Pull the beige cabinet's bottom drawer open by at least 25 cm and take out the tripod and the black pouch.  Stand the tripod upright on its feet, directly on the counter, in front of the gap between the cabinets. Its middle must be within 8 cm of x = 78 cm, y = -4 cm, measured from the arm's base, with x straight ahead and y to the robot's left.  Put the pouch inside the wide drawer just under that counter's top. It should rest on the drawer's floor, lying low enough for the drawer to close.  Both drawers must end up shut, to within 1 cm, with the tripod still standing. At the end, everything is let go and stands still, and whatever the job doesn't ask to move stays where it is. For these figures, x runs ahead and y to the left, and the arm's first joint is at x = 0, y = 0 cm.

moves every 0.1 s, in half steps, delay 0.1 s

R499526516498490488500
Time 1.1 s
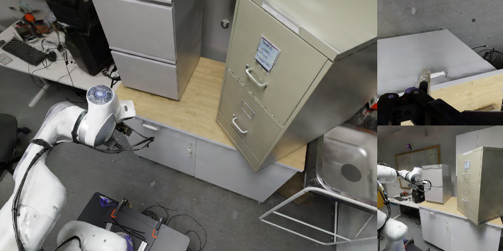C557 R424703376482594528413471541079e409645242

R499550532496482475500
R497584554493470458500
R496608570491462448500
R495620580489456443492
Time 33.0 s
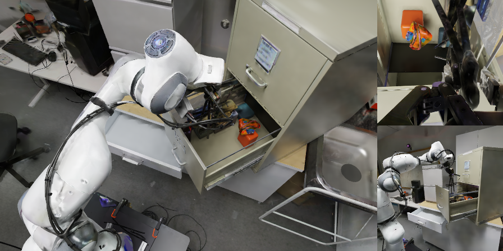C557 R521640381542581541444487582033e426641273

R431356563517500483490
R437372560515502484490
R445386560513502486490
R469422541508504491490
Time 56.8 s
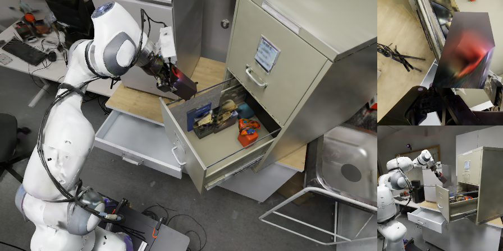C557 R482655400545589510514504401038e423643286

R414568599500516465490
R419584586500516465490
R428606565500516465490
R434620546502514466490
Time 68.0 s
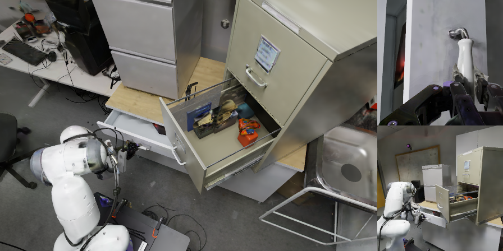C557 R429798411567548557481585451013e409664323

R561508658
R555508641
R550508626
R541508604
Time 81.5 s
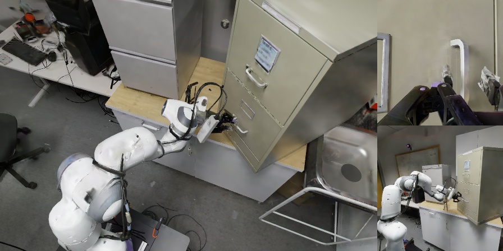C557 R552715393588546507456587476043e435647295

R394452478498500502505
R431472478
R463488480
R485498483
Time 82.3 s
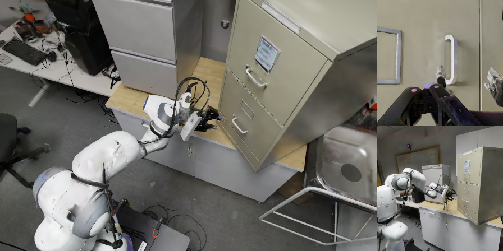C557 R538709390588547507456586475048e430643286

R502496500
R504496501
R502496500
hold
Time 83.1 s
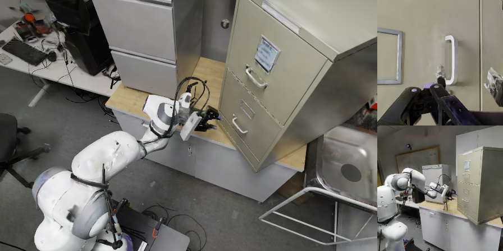C557 R538709390588547507456586475048e430643285

hold
hold
hold
hold
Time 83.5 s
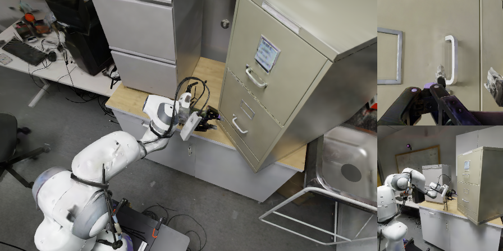C557 R538709390588547507456586475048e430643285

hold
hold
hold
hold
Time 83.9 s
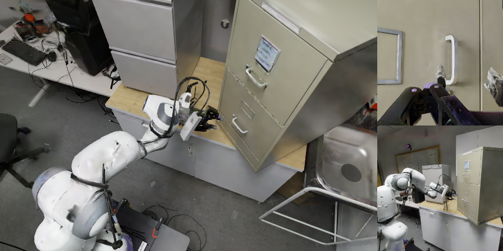C557 R538709390588547507456586475048e430643285

done
